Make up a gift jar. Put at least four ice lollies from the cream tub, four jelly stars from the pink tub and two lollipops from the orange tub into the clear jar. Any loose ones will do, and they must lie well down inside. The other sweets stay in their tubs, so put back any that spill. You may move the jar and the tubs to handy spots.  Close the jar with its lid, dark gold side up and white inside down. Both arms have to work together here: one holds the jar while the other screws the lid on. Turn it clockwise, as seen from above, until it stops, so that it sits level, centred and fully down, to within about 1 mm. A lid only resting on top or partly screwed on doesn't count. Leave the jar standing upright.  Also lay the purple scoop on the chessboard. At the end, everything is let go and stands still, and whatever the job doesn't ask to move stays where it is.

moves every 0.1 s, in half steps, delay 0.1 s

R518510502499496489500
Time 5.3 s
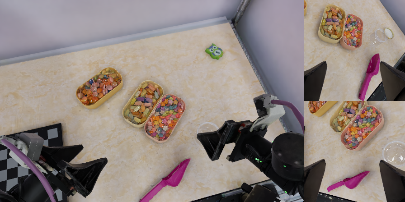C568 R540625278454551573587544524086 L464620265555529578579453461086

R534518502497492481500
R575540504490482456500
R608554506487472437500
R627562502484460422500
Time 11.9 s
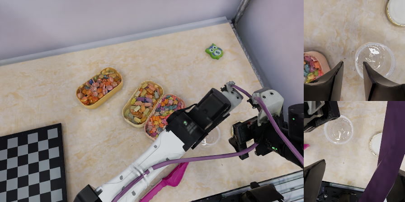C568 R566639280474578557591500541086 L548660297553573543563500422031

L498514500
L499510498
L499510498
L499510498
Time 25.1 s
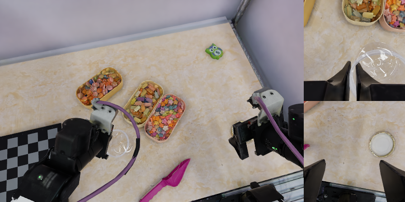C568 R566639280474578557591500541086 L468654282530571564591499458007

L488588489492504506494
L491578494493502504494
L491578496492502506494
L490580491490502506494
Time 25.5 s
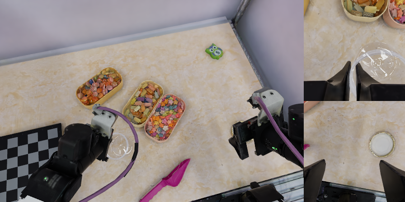C568 R566639280474578557591500541086 L467660282531570564591499458007

L488578489488502507494
L489570487488502507494
L488568489490502508494
L489570487488502507494
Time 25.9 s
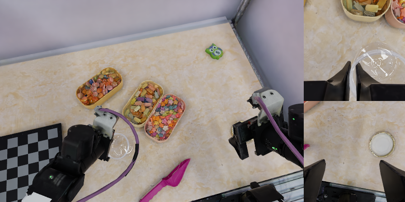C568 R566639280474577557591500541086 L467663282531570565591499458007

L487574485488502507494
L486574482486500507494
L486568482488500507494
L486560482488500507494
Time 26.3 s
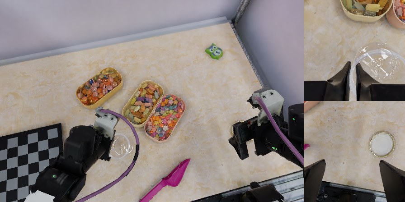C568 R566639280474577557591500541086 L467666283531569565590499457007

L486556482488500507494
L486556482485500509494
L486556480485500509494
L484558480485500509494
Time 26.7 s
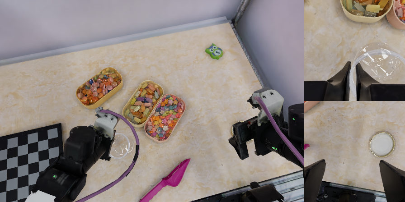C568 R566639280474577557591500541086 L467667283532569565590499457007

L486552480486500507494
L489532487490500506494
L495510497
hold
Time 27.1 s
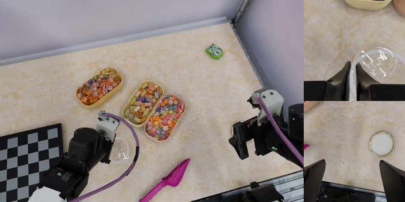C568 R566639280474577557591500541086 L466674280529574561591499457007

L498498500502500500520
L498498500500500500520
L498498500500500500518
hold
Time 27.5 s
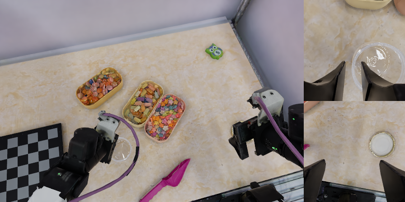C568 R566639280474577557591500541086 L466674280529574561590499457025

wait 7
L500482500
L500466500
L502434500
L504400507
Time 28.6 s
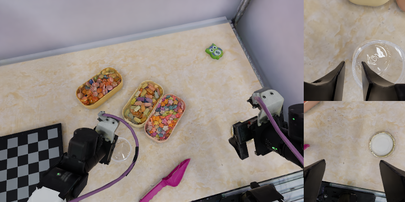C568 R566639280474577557591500541086 L465673279529575559590499457025

L503396513505498497485
L501414511502496499485
L477458542487468493489
L454484577474440487500
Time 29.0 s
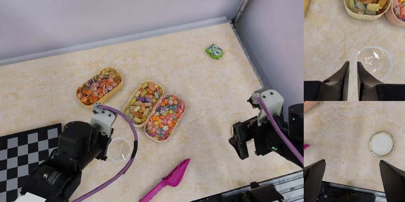C568 R566639280474577557591500541086 L466659282530572562591499458011

L439496615469416482500
L432508625464402479500
L432510617464398479500
L432506615465396477500
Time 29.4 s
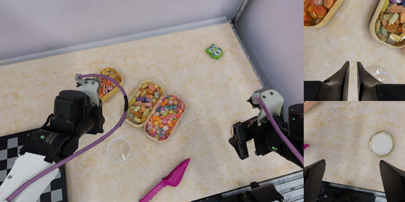C568 R566639280474577557591500541086 L458658300514579560599488492011

L431506611465394477500
L431510606462394478500
L440534578464408481500
L451558550465422485500
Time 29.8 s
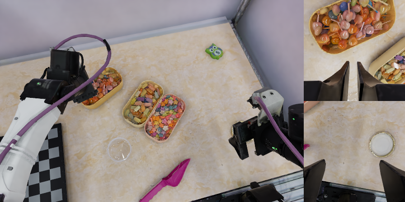C568 R566639280474577557591500541086 L448656323498585553589478540011

L468558503469446492500
L483538486476466498500
L493516480485480501500
L495498488493488502500
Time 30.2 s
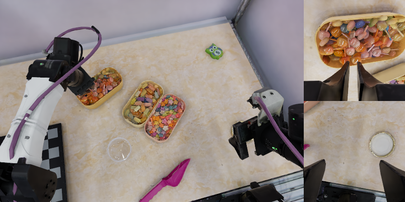C568 R566639280474577557591500541086 L444664327491592539575480563011

L495498497497492503500
L494498499499492504500
L496500501499494504500
L498506500
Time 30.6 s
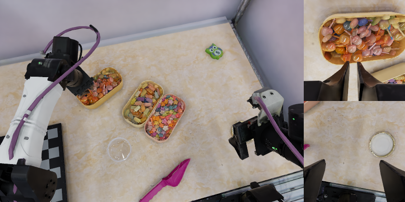C568 R566639280474577557591500541086 L443663327490592538573481566011

L500506500
L502508499
L502506499
L502504499
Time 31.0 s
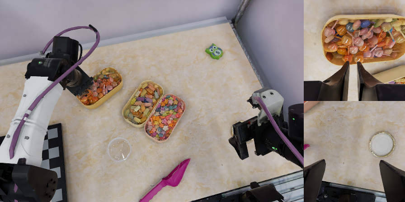C568 R566639280474577557591500541086 L442663327488592537572482567011

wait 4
L500506500
L500508500
L500514500
L500520500
L500524500
L501522502
L503516505
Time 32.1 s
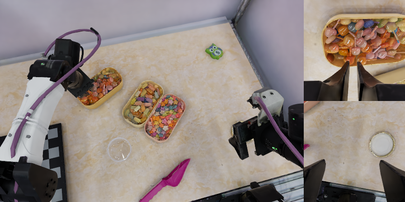C568 R566639280474577557591500541086 L442666326488593536572483568011

L503512505
L501512506
L501510506
L501506506
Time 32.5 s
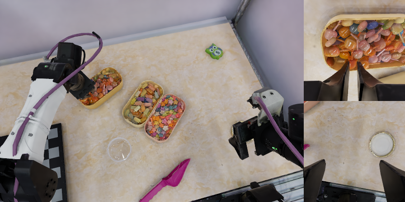C568 R566639280474577557591500541086 L442670326488593535572484568011

L502506507
L501508504
L501504504
L501498504506502499500
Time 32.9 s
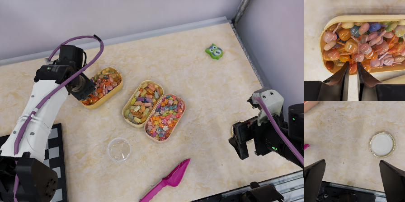C568 R566639280474577557591500541086 L442673326488593535572484568011

L501490506506502499500
L502484507506502499500
L501484506506502499500
L501484504506502499500
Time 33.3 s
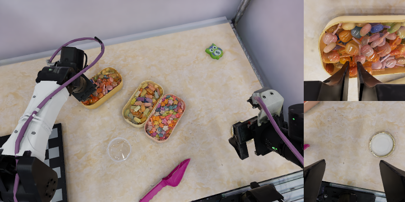C568 R566639280474577557591500541086 L442674326488593535572484568011

L501484506506502499500
L501484504
L501484502
L502484500
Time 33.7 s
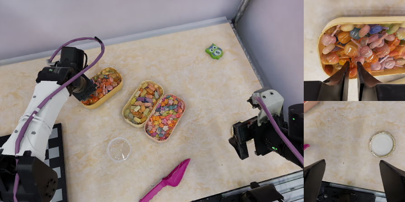C568 R566639280474577557591500541086 L442674326488593536572483568011

L502484500
L502482500
L500484502
L500490500
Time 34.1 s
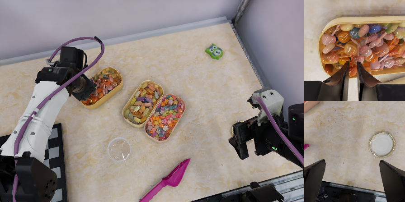C568 R566639280474577557591500541086 L442673326488592536572483567011

hold
hold
L502506499
L500506498
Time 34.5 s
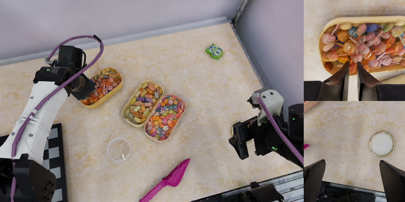C568 R566639280474577558591500541086 L442672326488592538572482567011

L500504500
L500504500
L502504500
L502504499
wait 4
L500510500
L500518500
L500524500
L500528500
L501518502
L501512504
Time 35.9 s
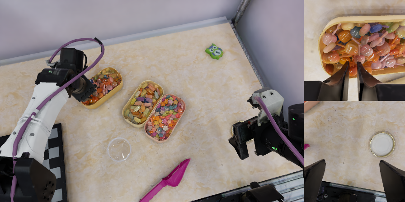C568 R566639280474577558591500541086 L442674326488592537572483567011

L501508504
L500508502
L500506502500500500489
L500506502500500500489
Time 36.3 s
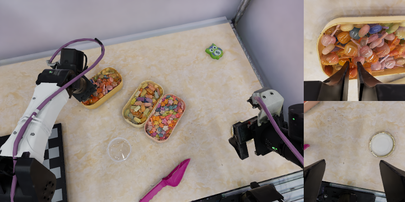C568 R566639280474577558591500541086 L442675326488592537572482567008

L500506500500500500495
L500506500
L500506500
L500506498
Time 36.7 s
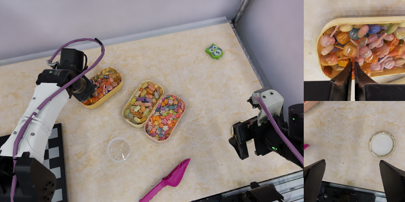C568 R566639280474577558591500541086 L442675326488592538572482567003

L500494498
L499482498
L499450498
L498418500
L500400500
L499408498
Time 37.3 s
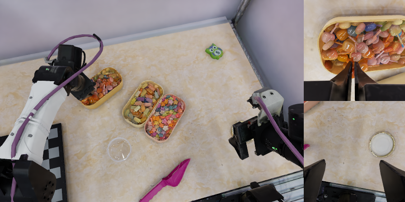C568 R566639280474577558591500541086 L443667327489591540572480566003

L498450485489498501498
L497482477483498502498
L497506477483498502498
L497514477485498502498
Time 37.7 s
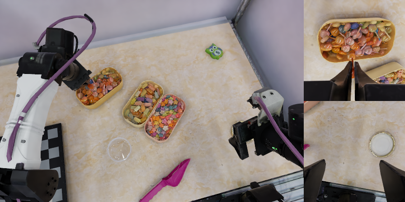C568 R566639280474577558591500541086 L443655329489590543572478566003

L496510483489498501498
L496508491491498502498
L498506493494498501498
L497504495
